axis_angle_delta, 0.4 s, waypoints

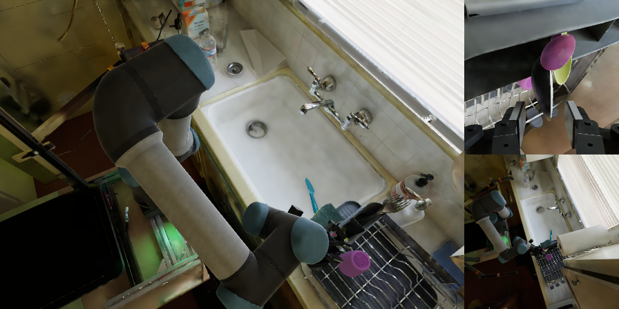R 388 -505 384, 64 -56 -53, 76 36 54, 33. Camera 80 -459 1121, 24 42 -87, 87 -49 0

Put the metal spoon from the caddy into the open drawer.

position: 1.0 -0.8 -0.8; gripper: 0.0
